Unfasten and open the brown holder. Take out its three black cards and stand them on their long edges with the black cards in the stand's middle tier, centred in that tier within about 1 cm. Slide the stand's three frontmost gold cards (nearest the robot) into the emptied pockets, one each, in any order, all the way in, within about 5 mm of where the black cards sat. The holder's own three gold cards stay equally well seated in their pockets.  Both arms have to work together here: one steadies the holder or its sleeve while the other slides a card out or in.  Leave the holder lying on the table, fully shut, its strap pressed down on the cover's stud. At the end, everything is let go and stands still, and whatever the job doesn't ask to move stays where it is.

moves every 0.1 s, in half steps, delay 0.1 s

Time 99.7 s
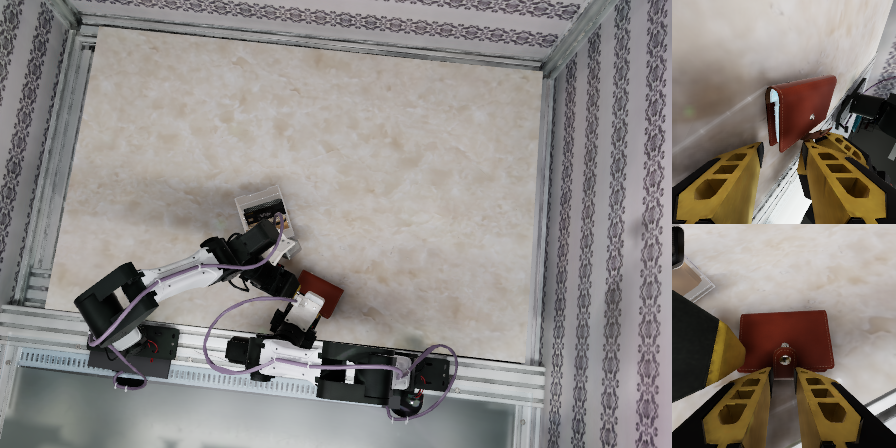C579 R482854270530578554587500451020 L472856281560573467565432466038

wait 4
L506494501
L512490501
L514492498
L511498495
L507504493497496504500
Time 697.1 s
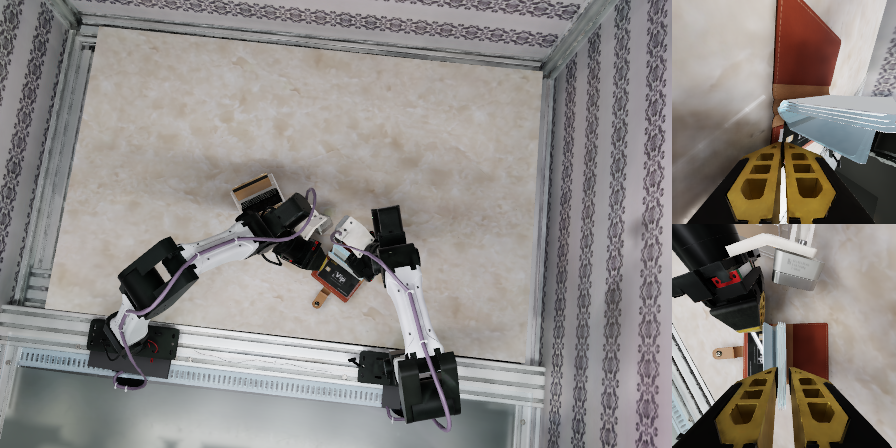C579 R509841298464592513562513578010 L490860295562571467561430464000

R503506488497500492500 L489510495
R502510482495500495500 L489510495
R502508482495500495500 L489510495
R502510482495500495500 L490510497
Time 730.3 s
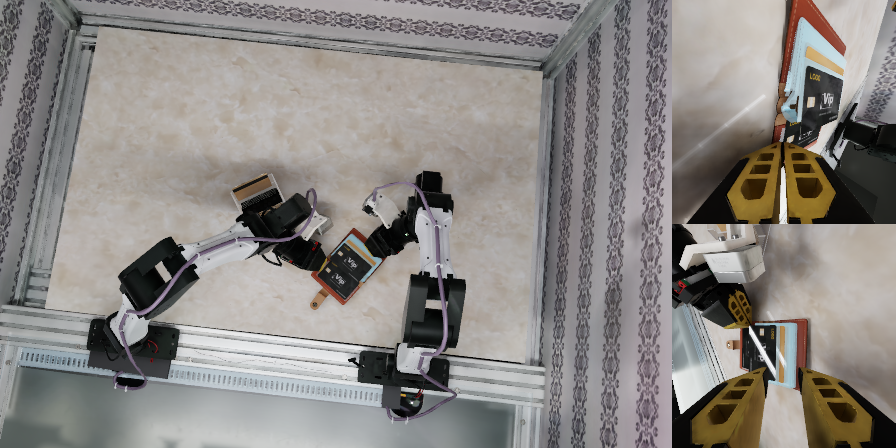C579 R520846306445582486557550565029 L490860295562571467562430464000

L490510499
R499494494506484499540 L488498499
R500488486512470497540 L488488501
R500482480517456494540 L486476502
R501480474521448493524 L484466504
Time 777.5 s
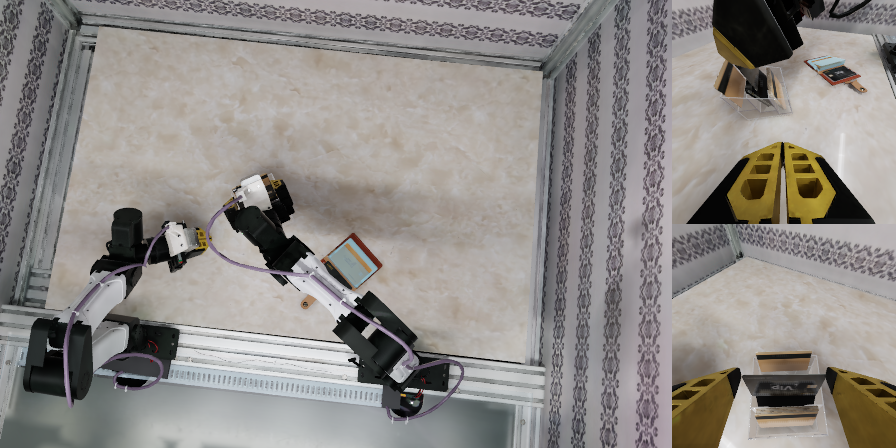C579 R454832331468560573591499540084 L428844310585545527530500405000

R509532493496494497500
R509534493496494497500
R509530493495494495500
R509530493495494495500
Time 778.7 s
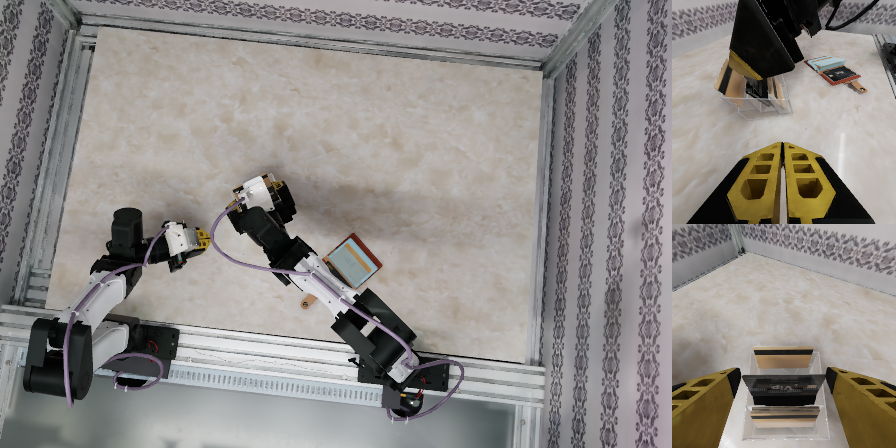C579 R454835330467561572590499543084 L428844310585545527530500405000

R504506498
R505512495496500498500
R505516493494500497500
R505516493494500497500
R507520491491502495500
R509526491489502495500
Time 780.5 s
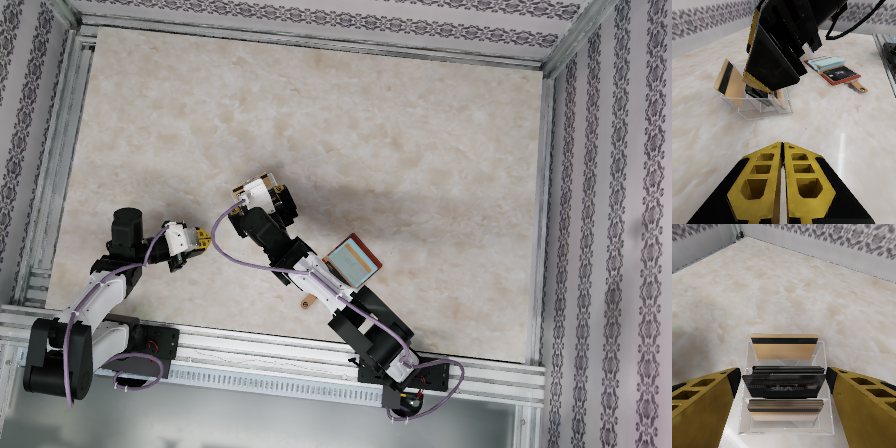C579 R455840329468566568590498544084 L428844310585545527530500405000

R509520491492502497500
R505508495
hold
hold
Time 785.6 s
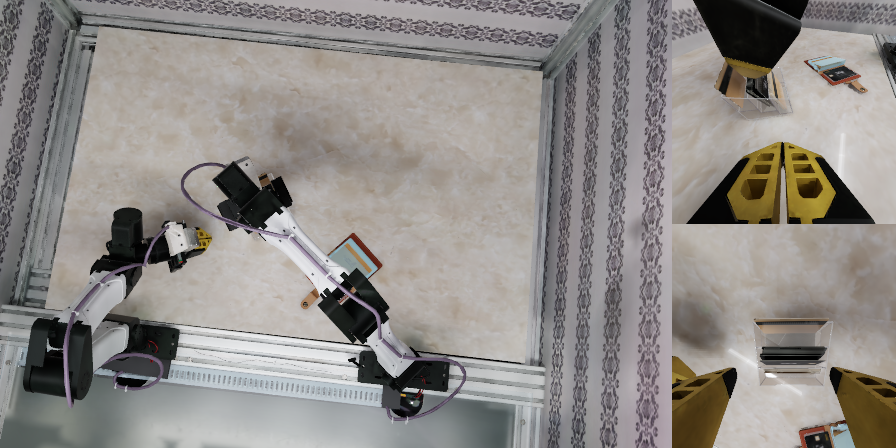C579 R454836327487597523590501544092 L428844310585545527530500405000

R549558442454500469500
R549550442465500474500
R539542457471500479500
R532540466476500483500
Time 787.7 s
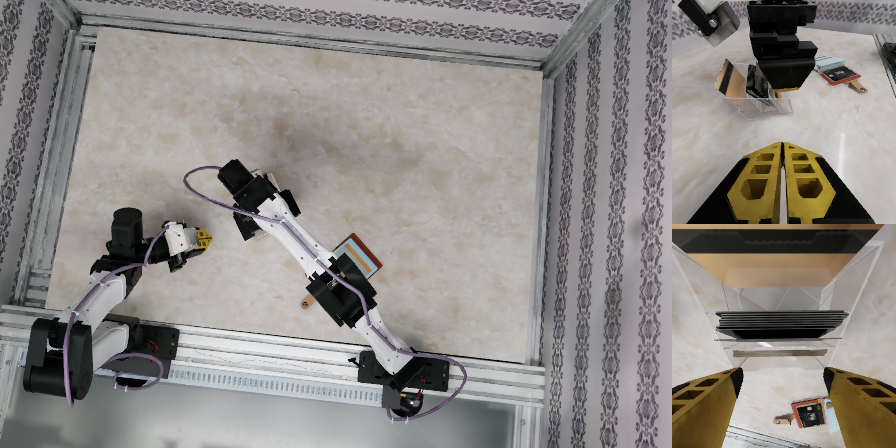C579 R462847319504600499589497545078 L428844310585545527530500405000

R493510507505498505492
R493512505505498505495
R493514505505498505500
R495514505505498505500
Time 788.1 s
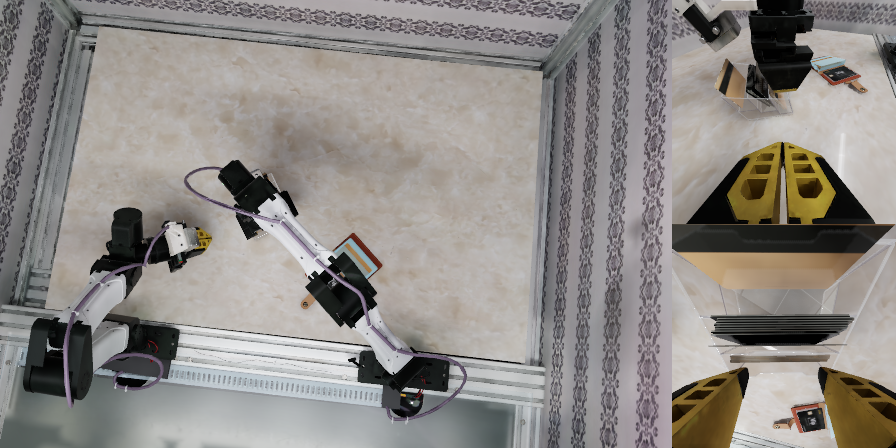C579 R461848319503600500589497546069 L428844310585545527530500405000

R494510503504498503500
R496506502
R496504500
R496504500
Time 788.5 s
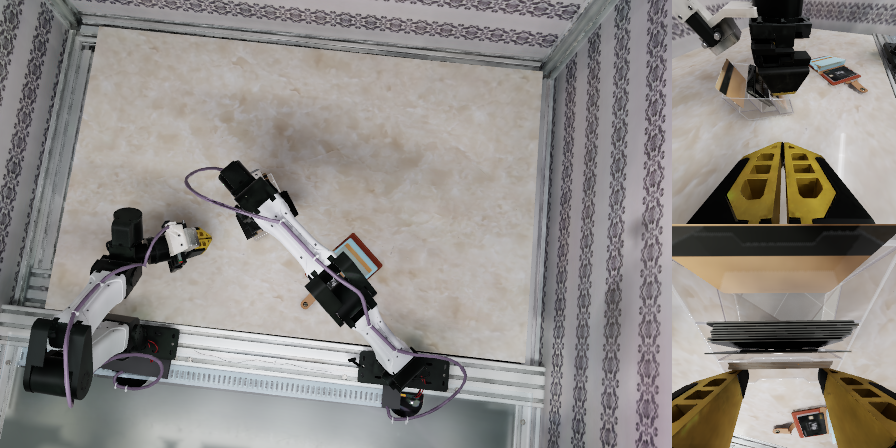C579 R461849320503600500589498545069 L428844310585545527530500405000

R496504500
hold
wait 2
R501500494502504502500
R503498490500508502500
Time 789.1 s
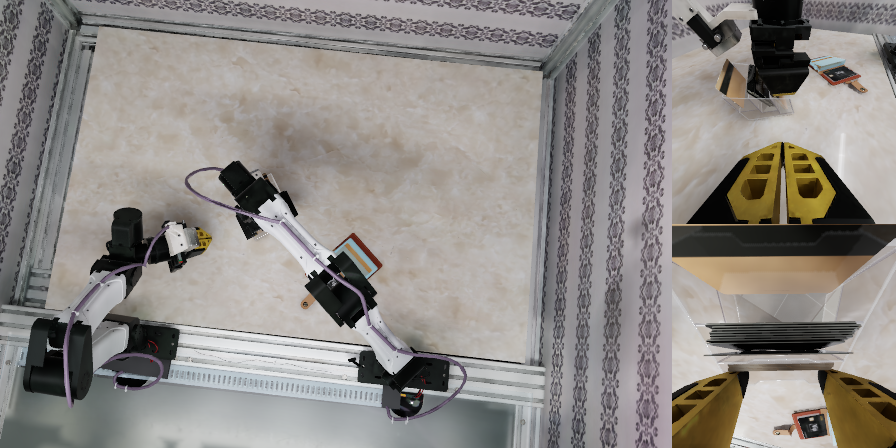C579 R461850320502600500589498546068 L428844310585545527530500405000

R502498484500512502500
R500498480500514502500
R501496474500516500500
R502496469500518498500
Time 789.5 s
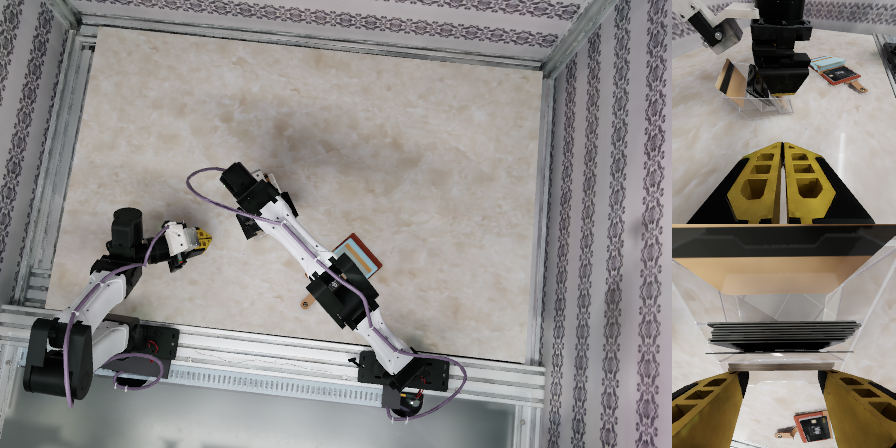C579 R461850319500600502590499543068 L428844310585545527530500405000

R500498466498518498500
R499498462498518498500
R500496466498514498500
R500496464498512498500
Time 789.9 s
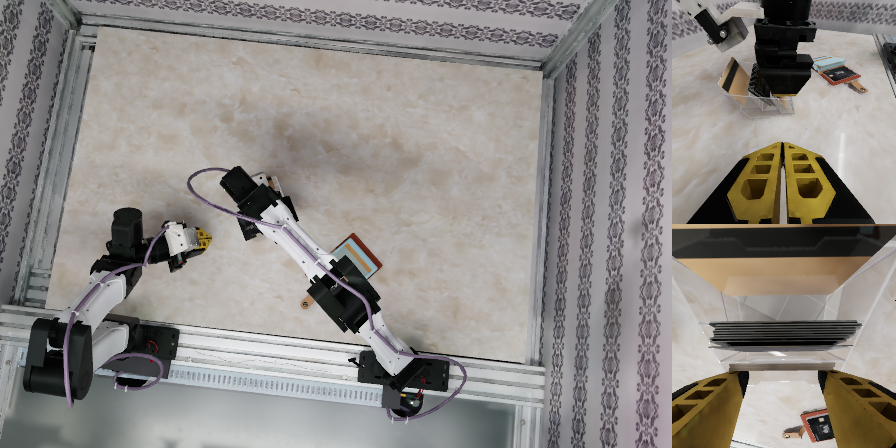C579 R461850318500600503593499536068 L428844310585545527530500405000

R499498462498512496500
R500496464498510496500
R500496468496508497500
R501496474498504496500
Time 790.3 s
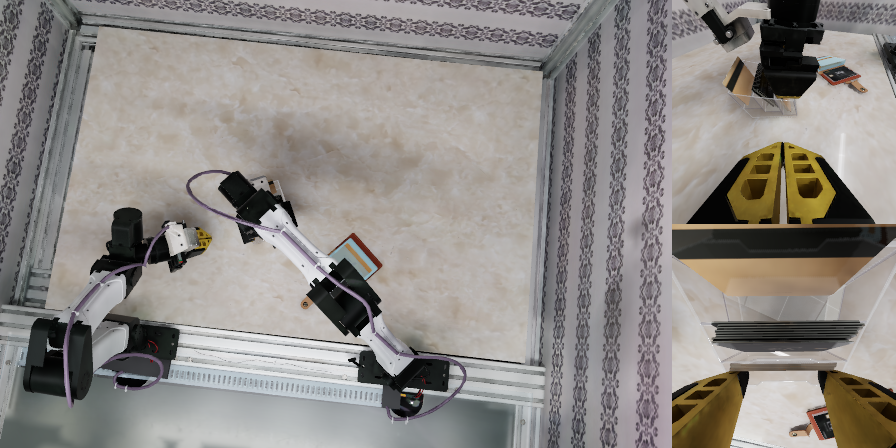C579 R461850316500600503595499532068 L428844310585545527530500405000

R501496476
R503496475
R501496476
R501496478
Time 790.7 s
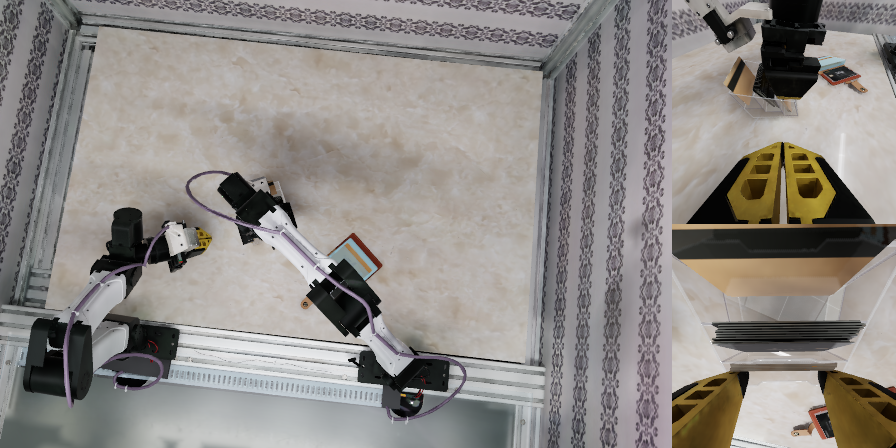C579 R460850315500600503595499531068 L428844310585545527530500405000

R502496486
R505496491
R507496495
R507496495
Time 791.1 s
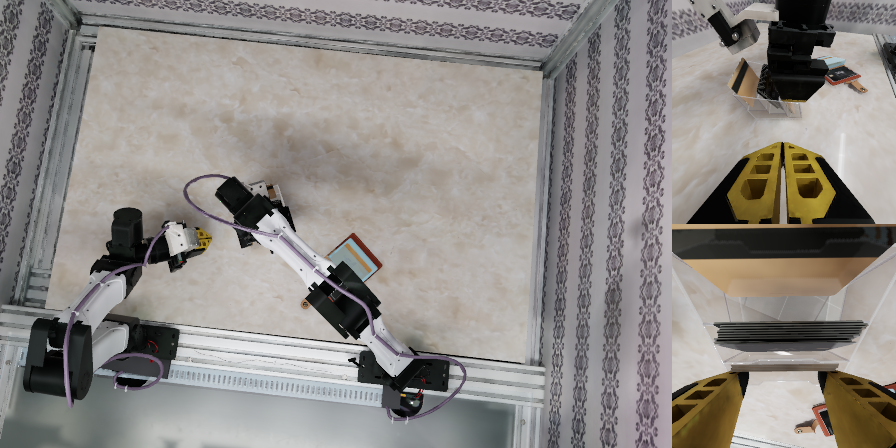C579 R460850313501600502595499531068 L428844310585545527530500405000

R505496495
R506496497
R504496500
hold
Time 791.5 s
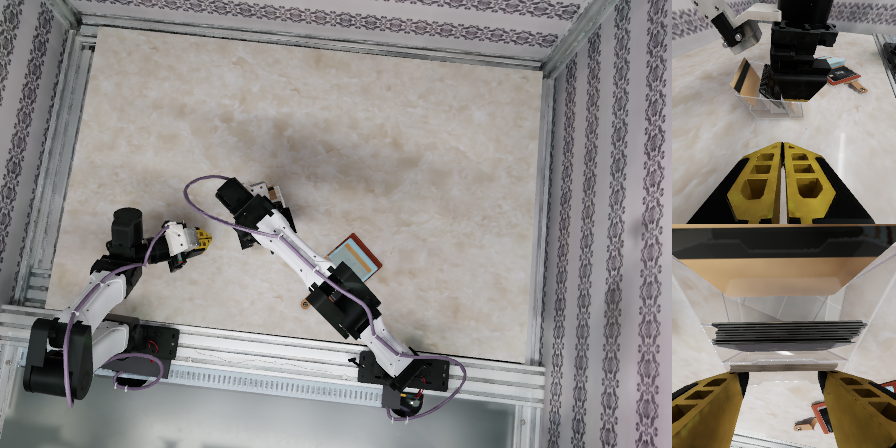C579 R460850312502600502595498531068 L428844310585545527530500405000

hold
R498498502
R498498504
R498498504
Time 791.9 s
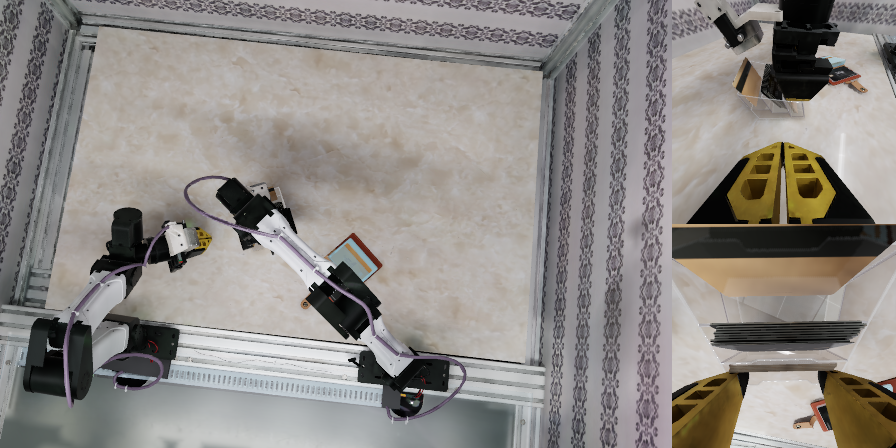C579 R461850312502600501595498531068 L428844310585545527530500405000

R497482506
R493468509
R500458504500508502500
R504450503503516506500
R521456493503530506500
R535456486505544507500
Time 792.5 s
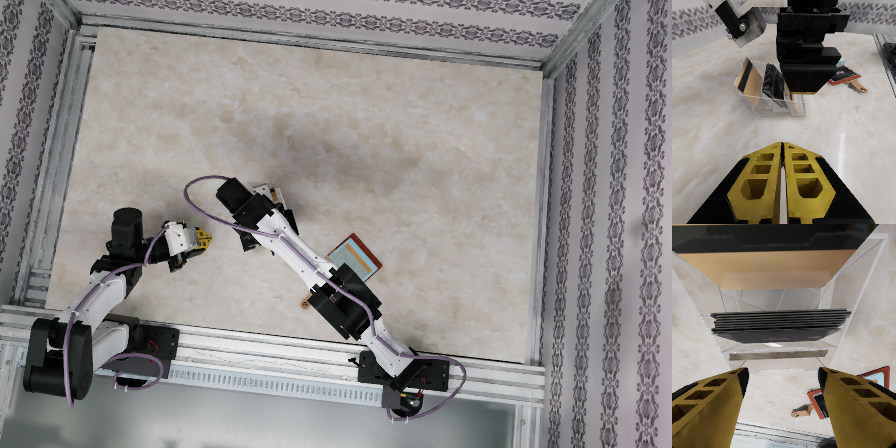C579 R462846310504600499596496528068 L428844310585545527530500405000

R546464478503552506500
R549472476503556506500
R544486485503556506500 L519496478501510506500
R541498489503554506500 L541494455499518512500
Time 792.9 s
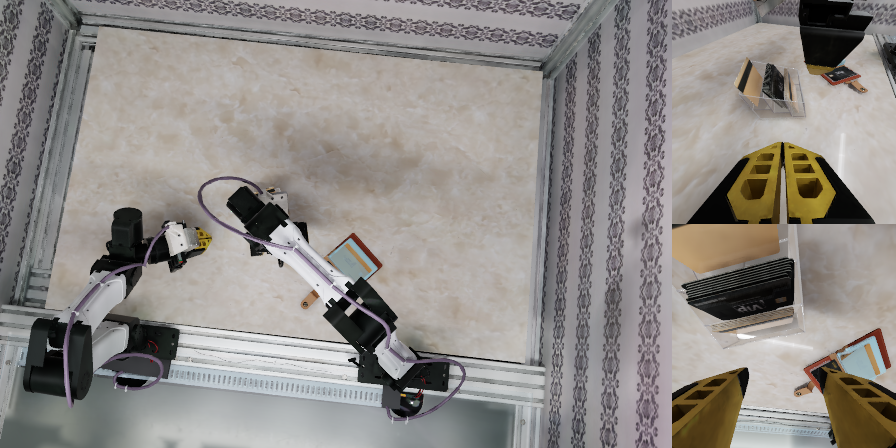C579 R470841304504600498600496508068 L428844310585546527530500405000

R528502497505548507500 L550492444500522516500
R524506499505546507500 L553488439500524518500
R519504504507546509500 L549492440498522520500
R515504508509544511500 L546494444498520520500
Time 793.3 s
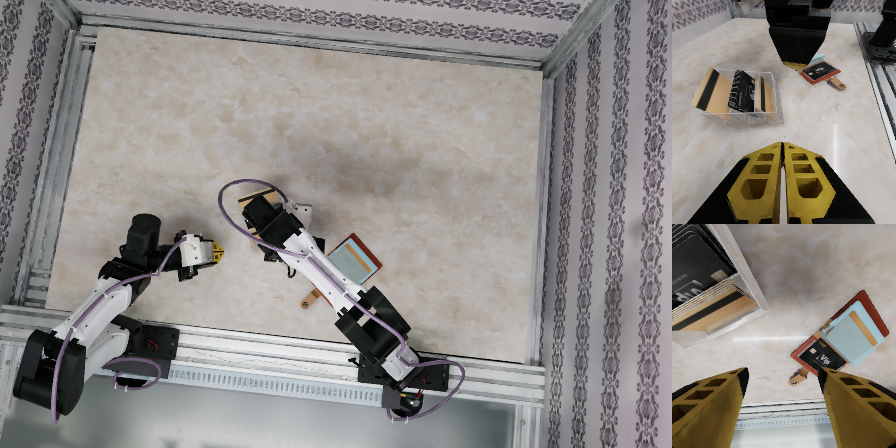C579 R478841298507600494599493488068 L437843301585551515516503401000

R515504508510544513500 L550500446498518520500
R515506506510544513500 L555504451499516522500
R513506507510542513500 L555504455498514520500
R513506507511542511500 L560510465498512518500
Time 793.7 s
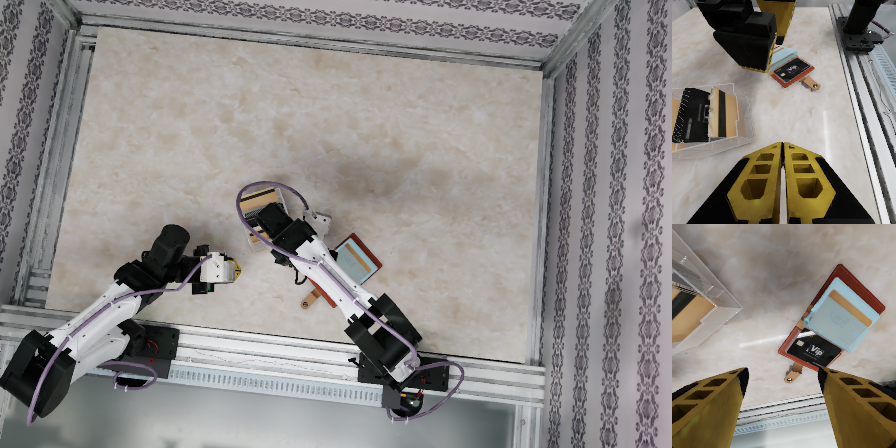C579 R484843295506600492595492470068 L447842291581559502500503400000

R513506507511544511500 L563518468498510518500
R513506508509544511500 L569522470500510516500
R515506508509544511500 L575516473504510514500
R515508508509544511500 L582508478507510509500
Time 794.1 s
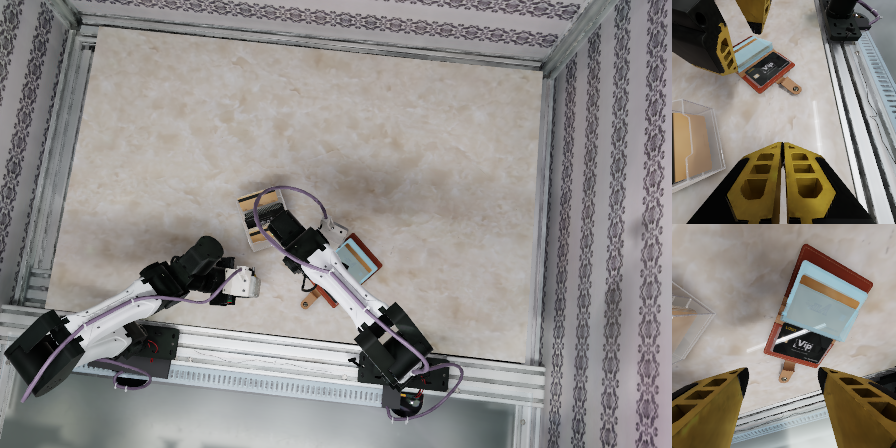C579 R489844291505600492588492453068 L457846283573568491489499401000

R515508506509542511500 L582502482509510505500
R503504512509532511500 L564498492508506501500
R500504516509528509500 L554498494506504501500
R498504518509526509500 L548498494506504501500
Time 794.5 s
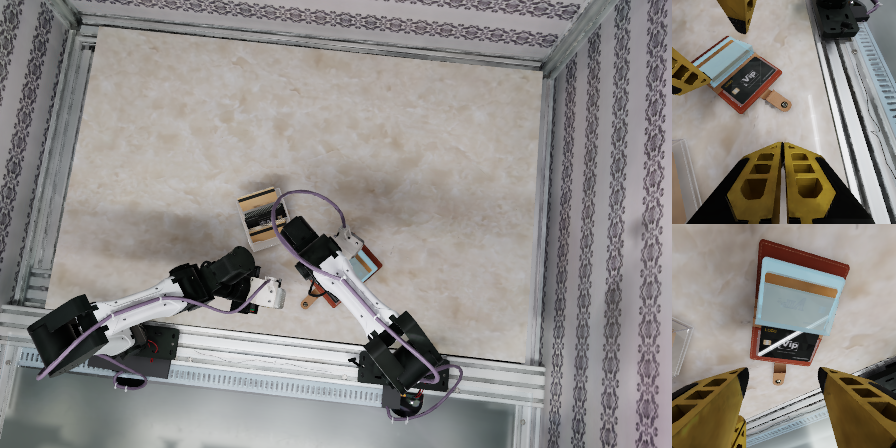C579 R494845288503600491579492440068 L467849278568572487482499402000

R500506516509524509500 L549498490504506502500
R500504516509522509500 L541500489504506502500
R496502519509520509500 L533502490
R492502521509518509500 L525504491502504502500
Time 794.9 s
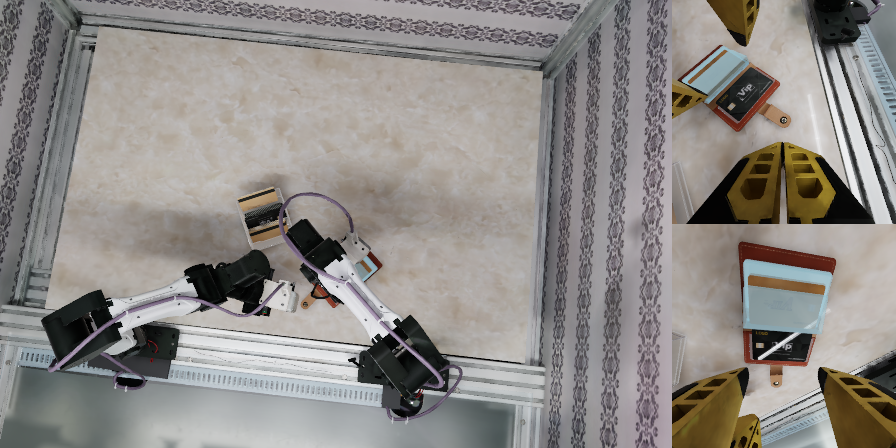C579 R497845287503600491574492433068 L474849277566573485478500402000

R492502521509516509500 L523504491
R494504521509516509500 L525502491502504502500
R494502521509514509500 L525502489
R492502521509514509500 L523502491
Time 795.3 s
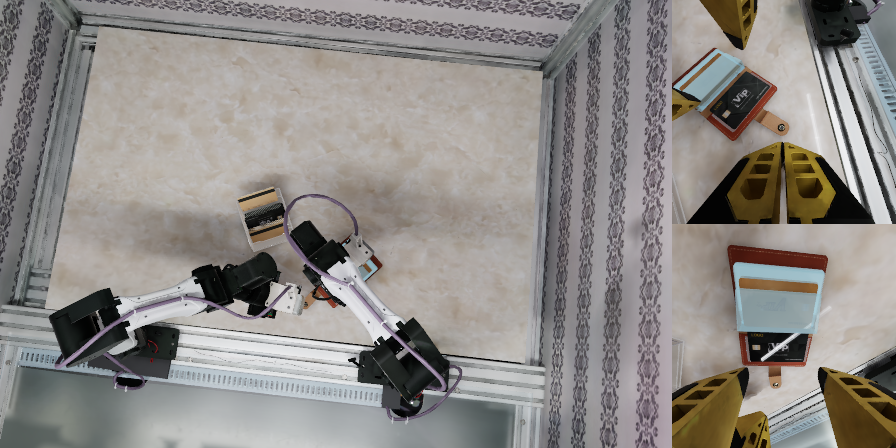C579 R498846286502600492571493430068 L477849276565574484476500403000

R491502523507512507500 L515504494
R489502524507510507500 L510504497
R487502524507508507500 L508502497
R487502524507508507500 L508500497
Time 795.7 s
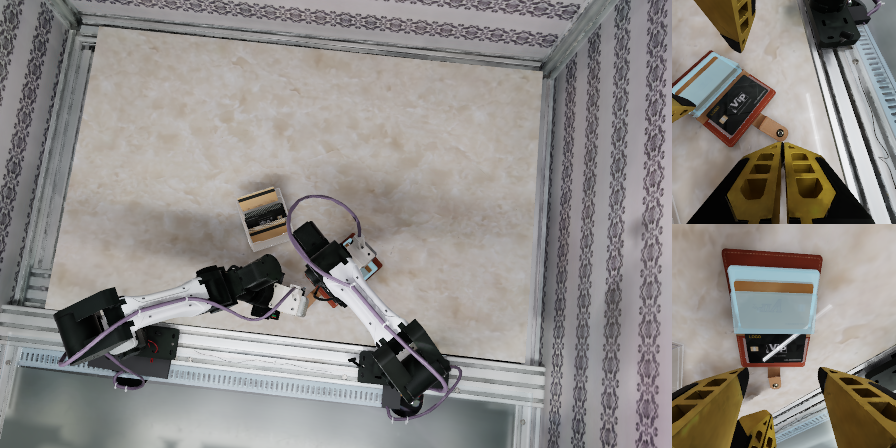C579 R498846286502600492569493428068 L478850275565574484476499403000

R487502524509508507500 L508500497
R487502524507506507500 L508500497
R488502522507506507500 L508500497
R492500517505504505500 L506500499
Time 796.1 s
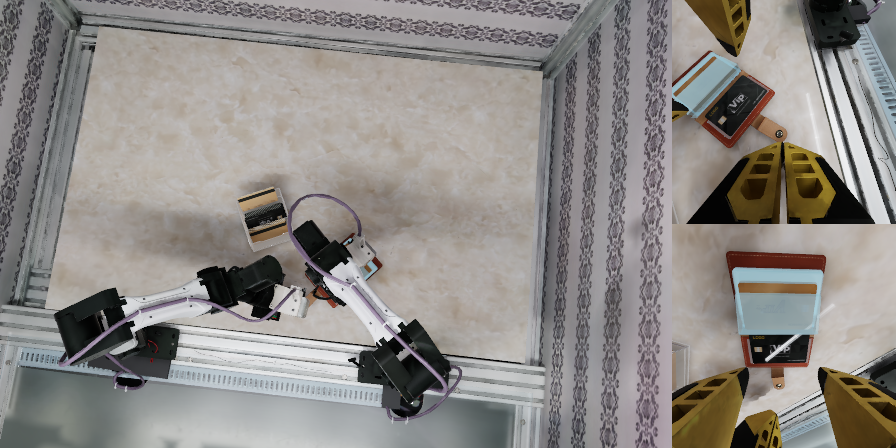C579 R498846287500600493568495426068 L478850274564575484476500403000

R493500511 L504498502
R497500504 L504498502
L504496502
L504498502
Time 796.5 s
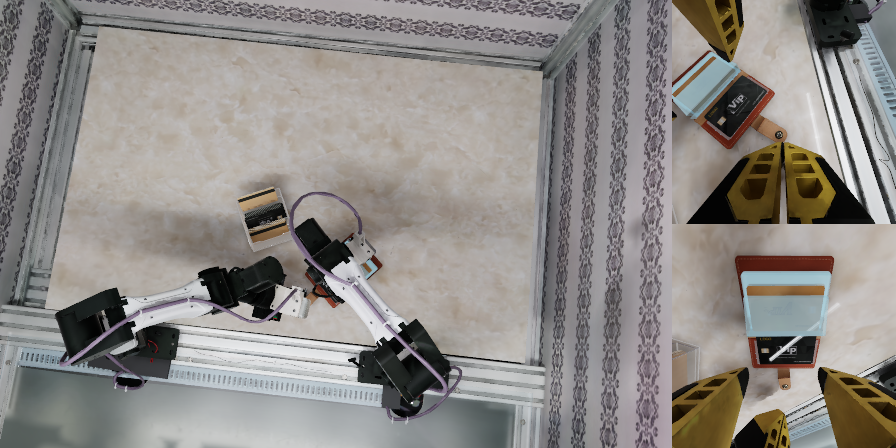C579 R497846288498600495567498425068 L478850274564575484476500403000

L504498502
hold
hold
hold
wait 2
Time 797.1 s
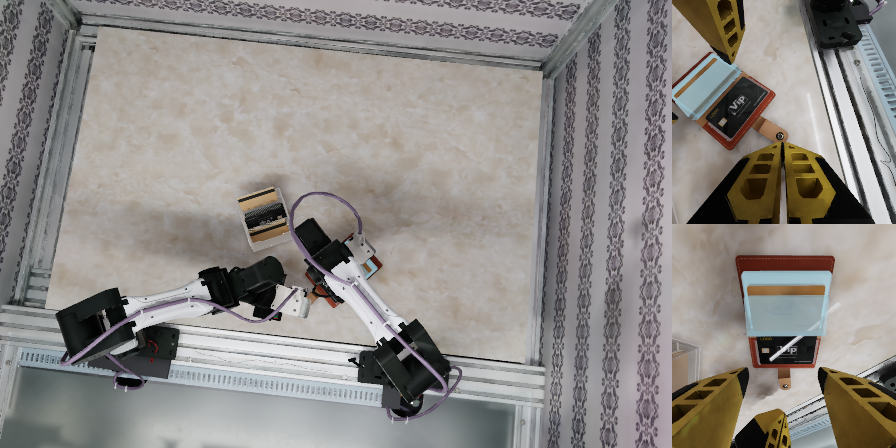C579 R497846289498600495567498425068 L479850275565575484476500403000

hold
R500518496 L513512505
R499534492 L523522507
R501536492 L521522508
R503540490 L519520506
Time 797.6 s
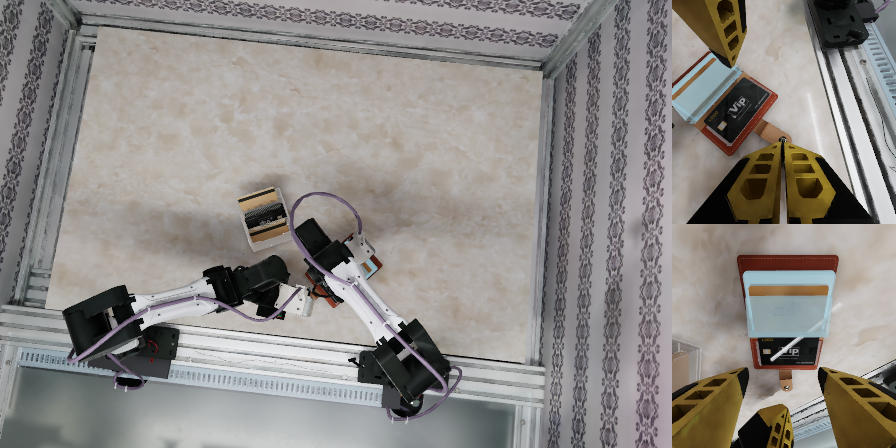C579 R497847289497600496566499425068 L481852275564575484476500403000

R501536494 L521514504
R501534494 L519512504
R501532494 L512512503
R502530496 L504510502
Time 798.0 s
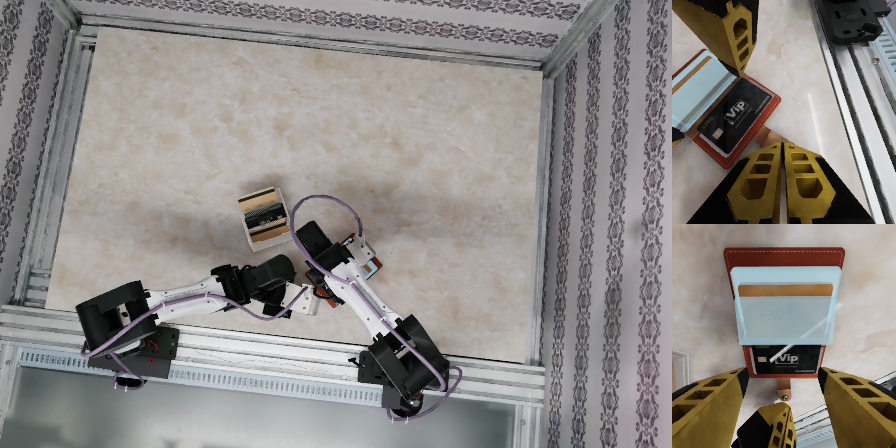C579 R497851288497600496566499425068 L484855276564575484476500403000

R502530496 L504510502
R503528494 L502508500
R503524492 L500514500
R503518492 L498518498
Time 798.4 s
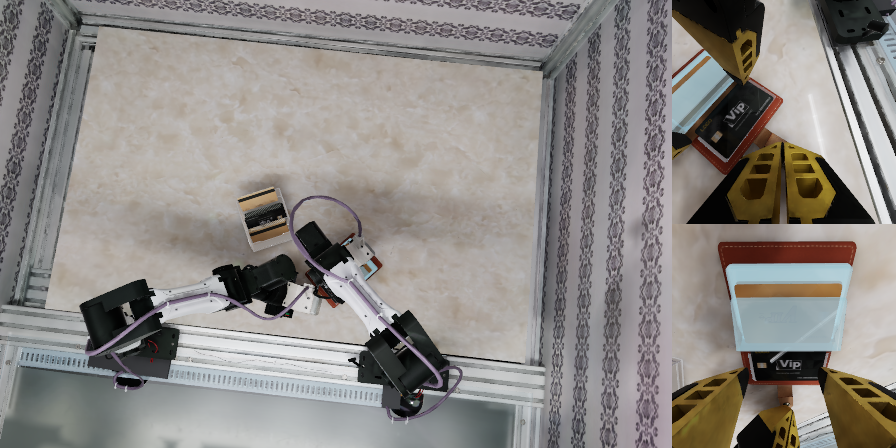C579 R497854289497600496566499425068 L485856276565574484476501403000

R505514491 L498516498
R505514489 L494514497
R505514489 L494510497
R505514489 L492510497
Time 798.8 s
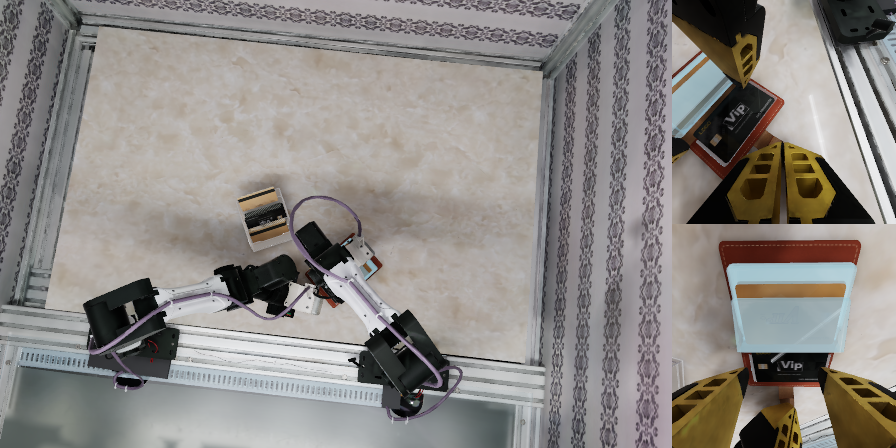C579 R497854289497600496566500425068 L485857277566574484476501403000

R505510491 L490512497
R503506494 L490512497
L490512497
L490512497
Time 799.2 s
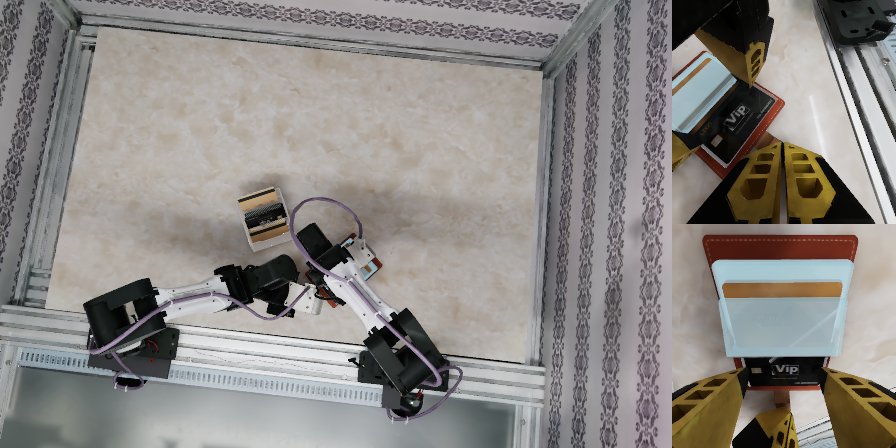C579 R497856288498600495566498425068 L486857277566574484476501403000

L489510495
L490510497
L492510497
L492508497
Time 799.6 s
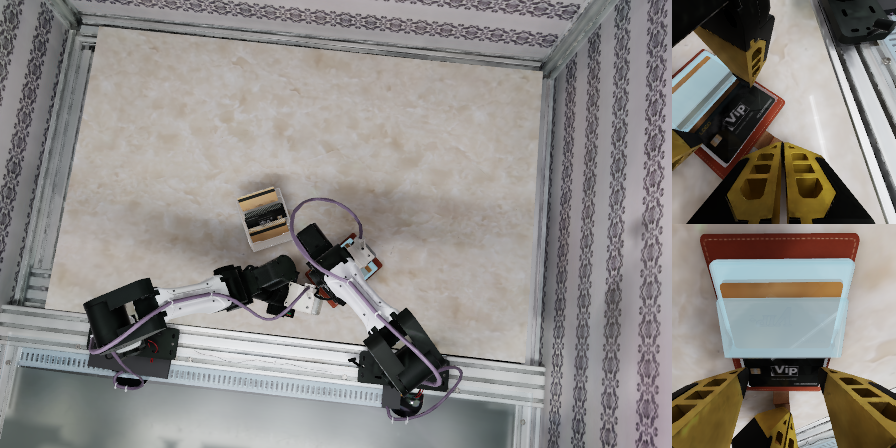C579 R498856288498600495566498425068 L486857277566573485476502403000

L492508497
L492508497
L492508497
L494506497
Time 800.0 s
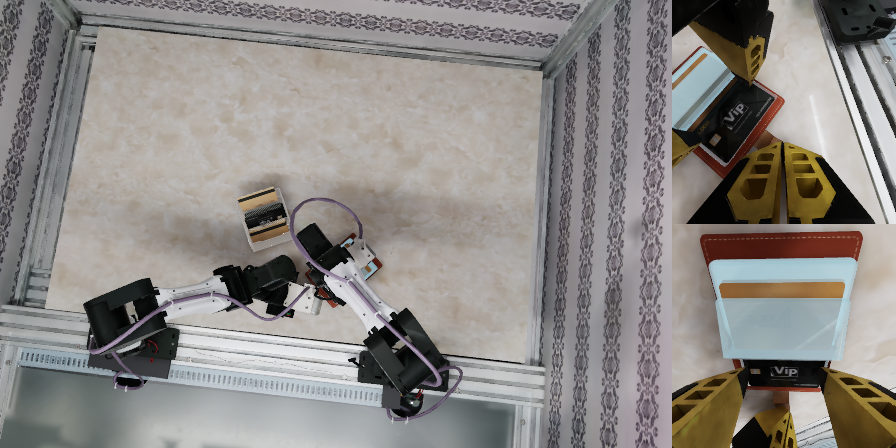C579 R498856288498600495566498425068 L485857277566574485476501403000

L494506497
L494504497
L496504497
L496504498
L496504498
L496504498
L496504498
L496504498
L496502498
hold
L498510500
L496516500
L494524501
L490532501
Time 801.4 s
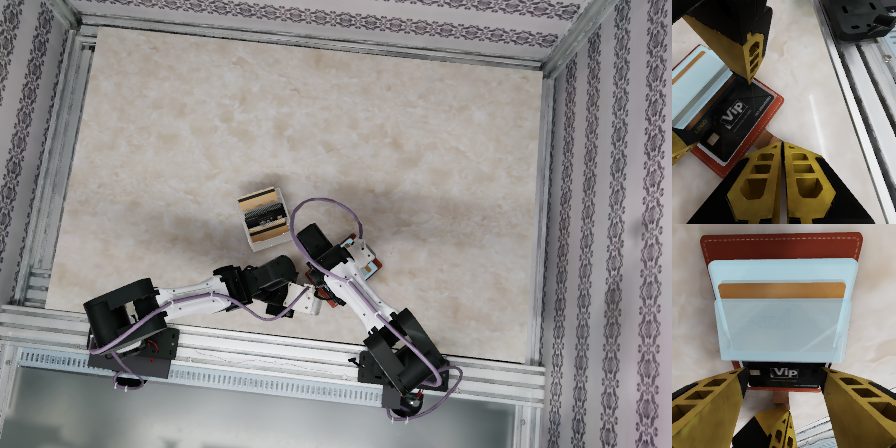C579 R498856288498600495566498425068 L485858276566574485476501403000

R505500505 L490532501
R509500509 L490532501
R511500511 L490532501499502506500
R514500514 L490532501499502506500
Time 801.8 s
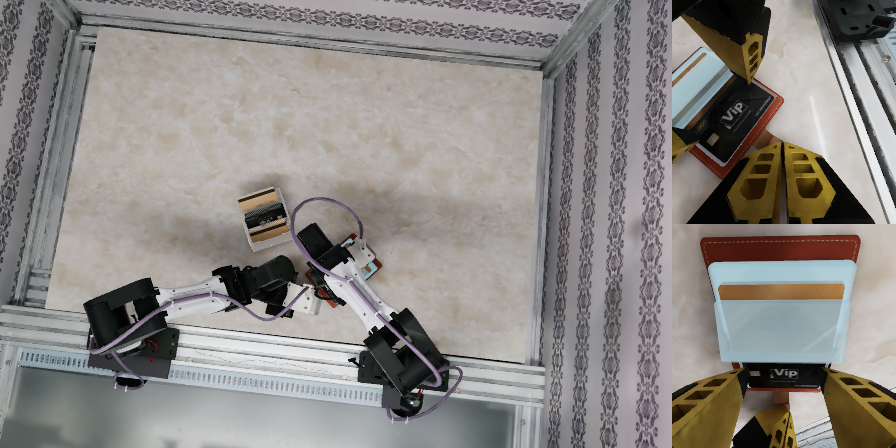C579 R498856288498600495566498425068 L485858276567573485476502403000

R514500514 L490532501499500506500
R514500514 L490532501499500506500
R512502517500494500500 L490532501499500506500
R512502517500494500500 L490532501499500506500
